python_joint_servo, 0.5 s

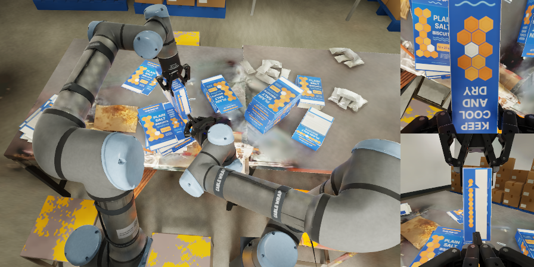R joints -31 -84 -123 -167 -63 182, 483 -2 264, 84 50 -22, 53 -85 8, 0. L joints -97 -109 -68 -101 78 -37, 569 50 327, -15 -19 -97, 52 -85 8, 54. Camera -113 -49 1037, 56 0 -83, 3 -100 2
right.servo_j([-0.548, -1.463, -2.154, -2.916, -1.102, 3.171])
right.gripper.move(0.000)
left.servo_j([-1.689, -1.898, -1.183, -1.760, 1.368, -0.647])
left.gripper.move(0.054)

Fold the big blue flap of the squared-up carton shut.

right.servo_j([-0.546, -1.457, -2.155, -2.921, -1.099, 3.171])
left.servo_j([-1.686, -1.902, -1.172, -1.764, 1.365, -0.647])
left.gripper.move(0.013)
